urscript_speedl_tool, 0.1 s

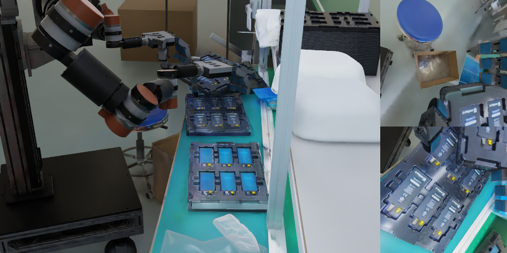R 81 785 1754, -8 100 -1, -99 -8 -8, 129, tips -102 -35 149, -151 -184 137, -128 -210 131, -100 -228 128. L -84 790 2074, 4 100 2, 46 -4 88, 91, tips -102 49 144, -126 158 144, -98 175 142, -66 184 139. Base. Camera 872, 0 47 88, 100 0 0

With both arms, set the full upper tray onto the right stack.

speedl(in_tool([0.000, 0.000, 0.000, 0.00, 0.00, 0.00]), a=5) # right
rq_move(17) # right
set_thumb([0.000, 0.000, 0.000]) # right
set_index([0.000, 0.000, 0.000]) # right
set_middle([0.000, 0.000, 0.000]) # right
set_ring([0.000, 0.000, 0.000]) # right
speedl(in_tool([0.000, 0.000, 0.000, 0.00, 0.00, 0.00]), a=5) # left
rq_move(95) # left
set_thumb([0.000, 0.000, 0.000]) # left
set_index([0.000, 0.000, 0.000]) # left
set_middle([0.000, 0.000, 0.000]) # left
set_ring([0.000, 0.000, 0.000]) # left
set_base([-0.003, -0.047, -0.10])
